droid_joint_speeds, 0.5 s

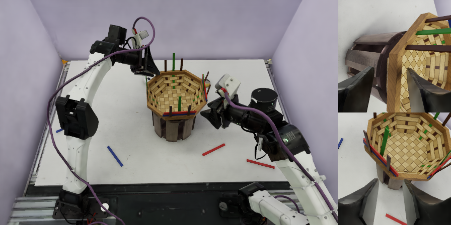R joints 23 50 66 -36 -25 -14, 226 -136 344, 62 73 -30, 78 -62 10, 31. L joints -16 132 137 -54 46 -15, 474 37 244, 24 -81 -53, -43 -58 69, 44. Camera -169 -10 927, 55 -1 -84, -1 -100 1

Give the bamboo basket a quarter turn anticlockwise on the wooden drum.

[-0.07, 0.02, 0.04, -0.03, -0.05, 0.01, 0.63, 0.00, 0.00, -0.01, 0.00, -0.01, -0.01, 0.49]
